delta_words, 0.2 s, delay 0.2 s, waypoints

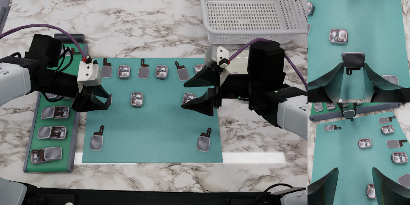R 90 562 269, -96 24 12, 14 5 99, 59. L -126 614 272, 89 46 -2, 3 -9 -100, 34. Camera 704, 1 92 40, 100 -1 0

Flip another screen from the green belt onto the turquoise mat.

R left 40 up 10 near 5 tipaway 3 ccw 7 tipleft 12 open 1 L right 70 up 40 near 10 tipaway 5 tipright 24 close 11
